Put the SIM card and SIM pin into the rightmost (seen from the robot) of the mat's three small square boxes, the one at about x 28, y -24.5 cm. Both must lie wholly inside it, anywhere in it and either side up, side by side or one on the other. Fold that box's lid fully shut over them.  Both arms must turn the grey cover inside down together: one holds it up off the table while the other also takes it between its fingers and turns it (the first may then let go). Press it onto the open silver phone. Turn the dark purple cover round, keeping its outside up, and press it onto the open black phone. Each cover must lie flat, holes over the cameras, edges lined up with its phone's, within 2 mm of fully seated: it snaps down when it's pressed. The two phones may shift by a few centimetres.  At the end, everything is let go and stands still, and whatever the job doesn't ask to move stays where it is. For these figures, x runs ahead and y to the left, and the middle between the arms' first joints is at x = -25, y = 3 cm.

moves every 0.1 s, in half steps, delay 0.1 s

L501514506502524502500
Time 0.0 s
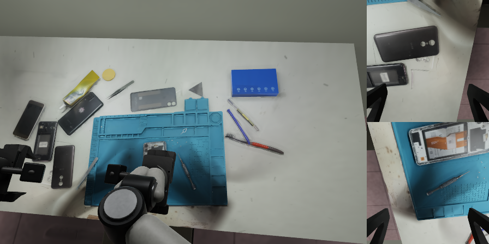C571 R469656259501600500513500599090e517569200 L376659264499600497493497400089e317570219

L497528510505546506500
L491544511503564510500
L496548520507576509500
L496552522507582509500
L496554520507582507500e514502519
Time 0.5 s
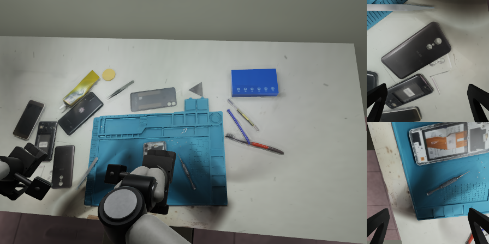C571 R469656259501600500513500599090e517569200 L377670268495600505437501423089e319571220

L496552520509582507500e516506523
L498548526511582505500
L503548528510580503500
L500552522511578505500
L501546512506544503500
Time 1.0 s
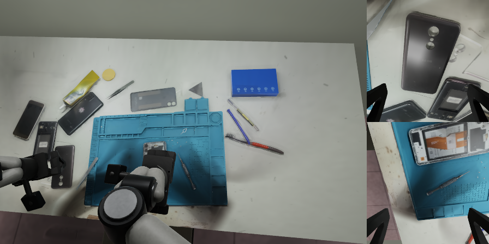C571 R469656259501600500513500599090e517569200 L376683273498598517401500487089e322574225

L504540500500512500500
L504526500
L498518504
L497508506
L496504504
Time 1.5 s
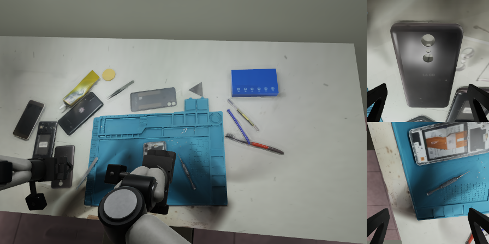C571 R469656259501600500513500599090e517569200 L377689272499599516400500494089e324578228

L496500504
L496500504
L496500504
L496500504
hold
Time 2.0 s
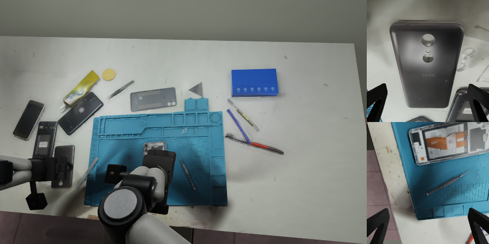C571 R469656259501600500513500599090e517569200 L377689273499599517400500493089e324578228

hold
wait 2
L500504502
L502510502
L504518500
L506520497
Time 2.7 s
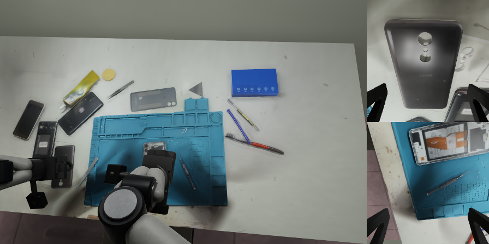C571 R469656259501600500513500599090e517569200 L377691273499599517400500493089e324579229

L504520498
L504520500
L504516500
L504514500
L502514502
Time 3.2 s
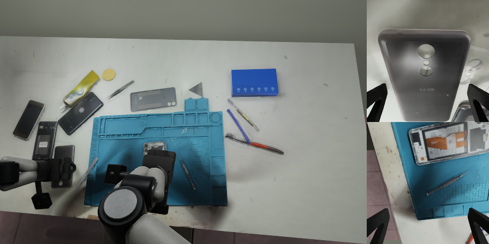C571 R469656259501600500513500599090e517569200 L377695273499599517400500493089e325582229

L502512502
L502506502
L502502500
L502500500
L502496502
L502496502
L502496502500498500475
L502496500500498500475
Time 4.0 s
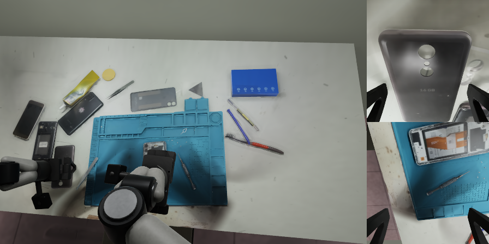C571 R469656259501600500513500599090e517569200 L377695273499599517400500493077e325582230

L502496500500500500486
L502498498500500500494
L500500498498500500494
L500498498498500500494
L498498500500500500504
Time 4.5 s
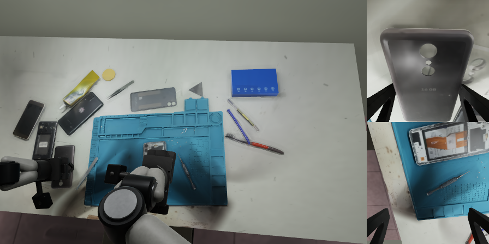C571 R469656259501600500513500599090e517569200 L377694273500599517400501493071e325582230

L498504498
L502508498
L500508498
L500500500
L500500500
hold
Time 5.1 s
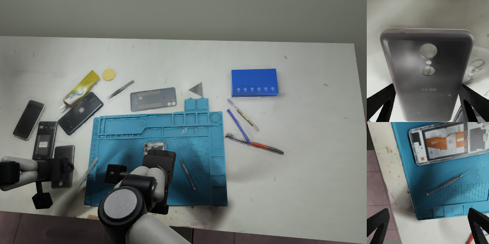C571 R469656259501600500513500599090e517569200 L377695273499599517400501493070e325582229

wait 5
L500482500
L500464500
L497456506500482500500
L483460512498464502500
L481474516500440502500
L484482520500422500500
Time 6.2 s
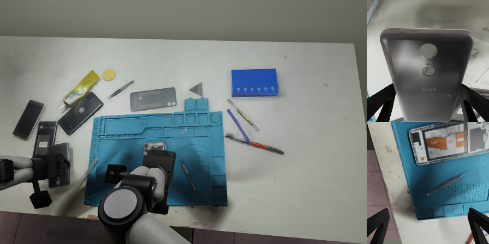C571 R469656259501600500513500599090e517569200 L377686276495598517405501469070e323579228

L483492516498416500500
L481498508496416500500
L485498511498416500500
L491496515498418498500
L501496512498420496500
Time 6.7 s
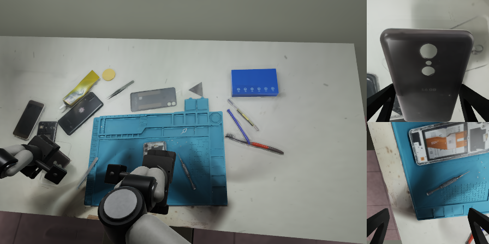C571 R469656259501600500513500599090e517569200 L370684282484598510455501411070e324584229

L499496512498418496500
L499498510496418496500
L497500510496420498500
L497504506496436498500
L504504504498454496500
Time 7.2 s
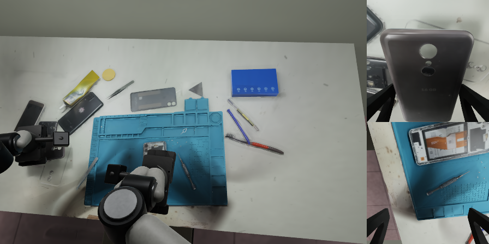C571 R469656259501600500513500599090e517569200 L367682287482598497525502403070e328594234

L502504502498460498500
L499502506498458500500
L501502506500464498500
L505502506500470498500
L502504502498472498500
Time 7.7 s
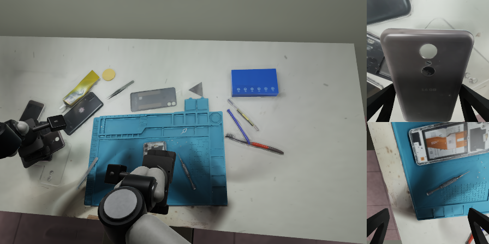C571 R469656259501600500513500599090e517569200 L366681288485599491556501417070e332600236

L501500506498472498500
L497490516502472500500
L500490518504474500500
L501496512502474500500
L501498508500472500500
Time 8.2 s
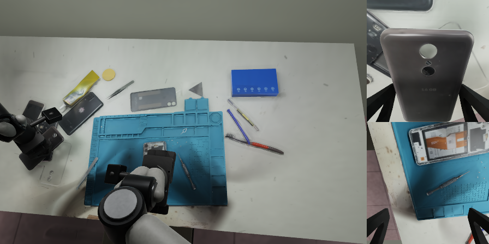C571 R469656259501600500513500599090e517569200 L365681290488599488573500432070e335599240

L499500506500472500500
L501502506500472498500
L500504502498472498500e525420528
L497494512500472500500e535398535
L497470536508470501500
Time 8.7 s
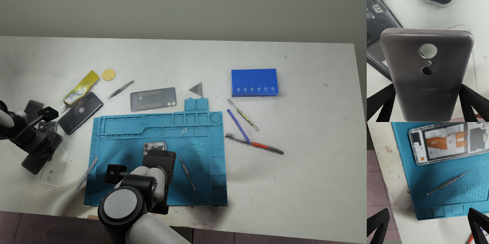C571 R469656259501600500513500599090e517569200 L363684288491598481589499455070e340593243

L505472538508470499500
L504486522504474500500
L499494514502474500500
L499494516502472500500
L502490520504472500500
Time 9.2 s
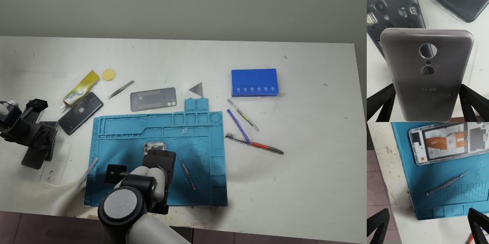C571 R469656259501600500513500599090e517569200 L363681292496598481597499477071e347581247

L502498518504476500500
L501504516504480500500
L497510514502482500500
L497512512502482500500
L497524510502488500500
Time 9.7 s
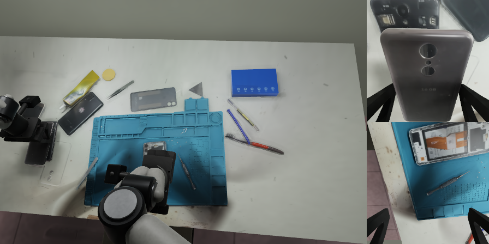C571 R469656259501600500513500599090e517569200 L361682295501599483600499499071e353580249

L496536504
L500534502
L504524502e522510504
L504510504e518500502
L509500505
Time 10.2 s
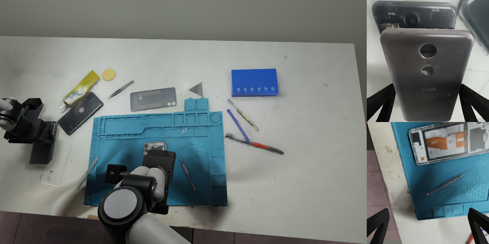C571 R469656259501600500513500599090e517569200 L359689295499598482600501500070e357584250

L509496509
L505498506
L506500503
L504500504
L504498504
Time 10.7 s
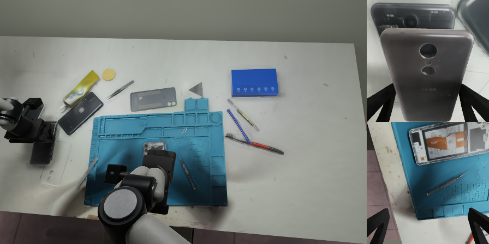C571 R469656259501600500513500599090e517569200 L360689295500598483600500500070e357584250

hold
hold
hold
hold
L493500507
L483500514500502500500
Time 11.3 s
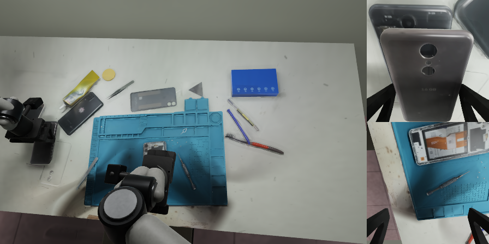C571 R469656259501600500513500599090e517569200 L360688297501599484600499501070e359584251

L479506510
L482514506498502502500
L494524499
L500528496
L505524491
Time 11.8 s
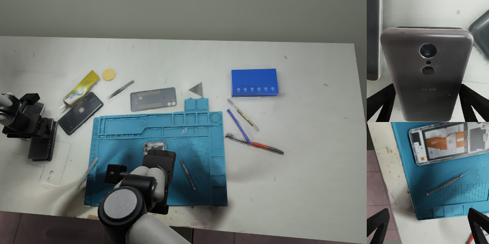C571 R469656259501600500513500599090e517569200 L356690300500599484600500499070e363587252

L503518492
L499516492
L499518490
L499518488e510510499
L499518488e512510499
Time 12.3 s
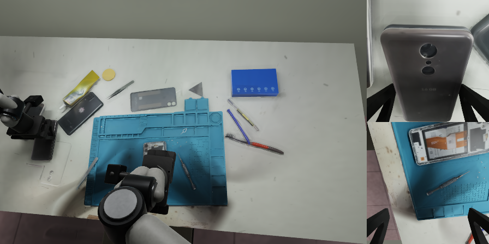C571 R469656259501600500513500599090e517569200 L357693299499599484600500499070e365589252

L501510494
L501510494
L501510492
L501510492
L499508492
L499508492
L499508492
L501508492
L501510492
L501510492
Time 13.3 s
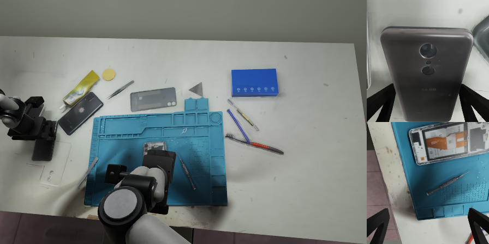C571 R469656259501600500513500599090e517569200 L357693299500599484600500499070e366589252

L499508492
R495510512500478500460 L497504494
R490520525500456500460 L500498498
R489530537500438500460
R482532546500426500472
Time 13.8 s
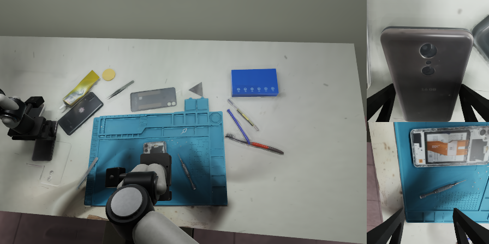C571 R468660263500600501485499599039e516570202 L357693299500599484600500499070e366589252

R482538546498422500488 L498500498498502502514
R482538546498422500500e484522544 L498500498498502502514
R480538548500422500500e480528550 L502484498500500500510
R478538546500420500500 L500468498
R475536551502420502500 L490454503502514502507
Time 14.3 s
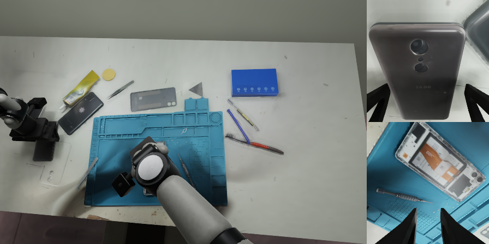C571 R464669274500600500423500564027e512576212 L361692297501598481600498497083e365587252

R474542547500422500500 L477448510504526504507
R470544543498422502500 L485458507502548502500
R466540545498420502500 L491468507502564502500
R470542543500424502500 L493474507502570502500
R467544535498428504500 L493472507502568500500
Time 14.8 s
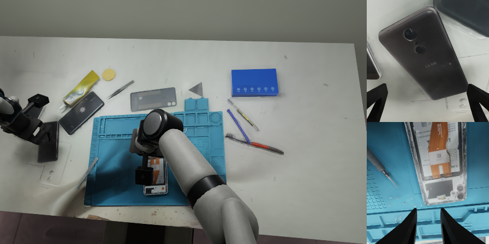C571 R460679287502600501400502498027e503587226 L359684298492598484588499453088e361575250

R473542516496460504500 L489470507502568500500
R480538504498490502500 L489470509502568502500
R488528497 L491472509502568502500
R498522498 L495472507502568500500e474458480
R496510500 L492474505502560500500e468466481
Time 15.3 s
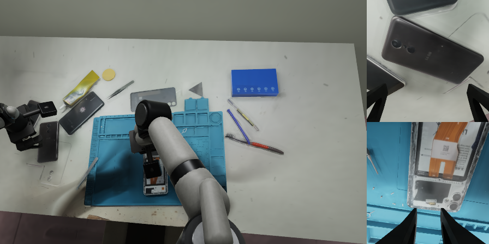C571 R457686289501600500402501480027e497594232 L359679298486599491549500413088e359565248

R496504500 L488478505502550500500
R496502500 L486484503500534502500
R496502500 L492488503500522502500
R496502500 L494492503502510500500e481498494
R496502500 L494496501e481502494
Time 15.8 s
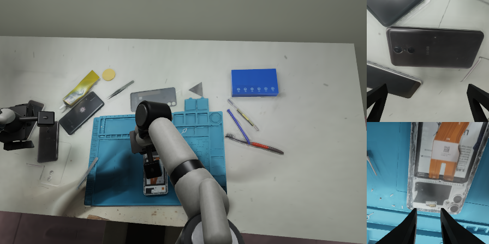C571 R458686289501600500402501480027e496595232 L359675299484599498515500401088e356559245

L488498501
L488502497
L492500499
L492500499
L492500499
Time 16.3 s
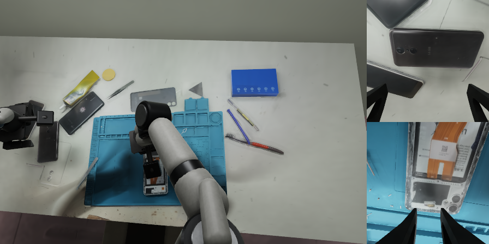C571 R457687289501600500402501480027e496595232 L359675299485599498516501401088e354559244

L494500501
hold
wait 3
R498504502
R496512502500502500500
R496518500
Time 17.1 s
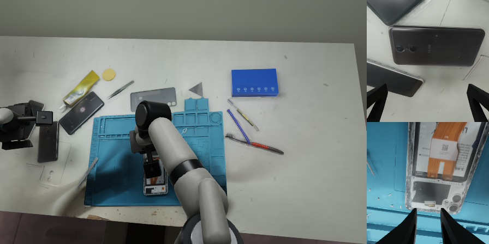C571 R457687289501600500402501481027e496596232 L358675299485599498516501401088e354559244

R498520498498502500500
R498520500
R498518500
R496518498
R498518498
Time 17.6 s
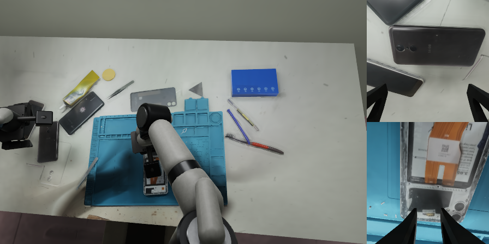C571 R456692290500600500402500482027e494599233 L358675299484599498516501401088e354559244

R500514498
R501516494
R501516492
R501514490
R503514488498502498482
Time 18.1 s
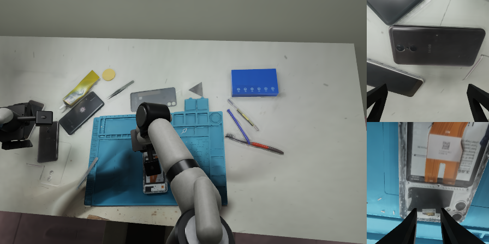C571 R456692291500600501402500482027e493599233 L358675299484599498516501401088e354559244

R503514488498502498482
R503514486496500500491
R503510486
R505508486
R505508486
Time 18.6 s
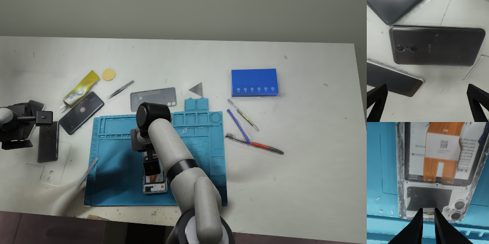C571 R456692292499600501402499483013e494599233 L358675299484599498516501401088e354559244

R503508488498498498505
R503508486
R503508486
R503508486
R500500500500500500500
hold
hold
R502502498
R504502498
R504502496
R504502496
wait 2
R500486498
R500472500
R515460509502506498500
R528450522506512497500
R560462539512530497500
R585476548516546495500
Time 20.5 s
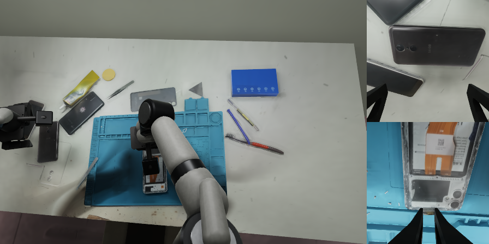C571 R459686294497600503400498493013e497596231 L358675299484599498516501401088e354559244

R601488549514552495500
R599490547512550495500
R597496547510542495500
R598502543506536495500
R586502538506530497500
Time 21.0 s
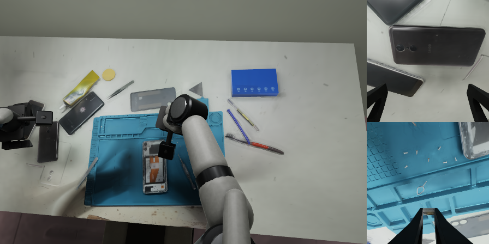C571 R484684306505599513406501533013e501593229 L358675299484599498516501401088e354559244

R566500536506524497500
R531500527504514502500
R518498520502508502500
R505498510
R498498504
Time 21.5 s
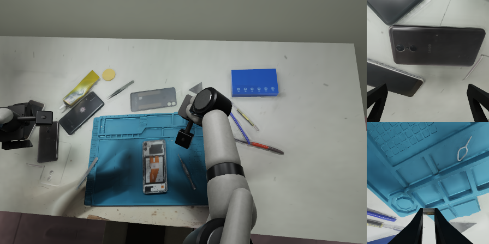C571 R495684311508599514411501546013e499594230 L358675299484599498516501401088e354559244

R494496503
R494496503
R494496505
R496496504
R496498502
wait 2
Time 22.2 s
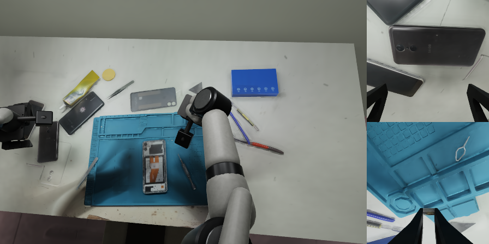C571 R494684311508599515411500546013e498595231 L358675299484599498516501401088e354559244

hold
R503510506502490498500
R507524509504482498500
R503532510502482500500
R496540504500484502500
R490534501500492502500
R488524499
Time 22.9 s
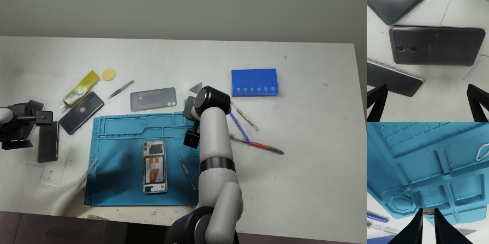C571 R496690314508598518406501533013e494597234 L358675299484599498516501401088e354559244

R492514499
R498510500
R500508500500500500514
R500506500500500500508
R496504500
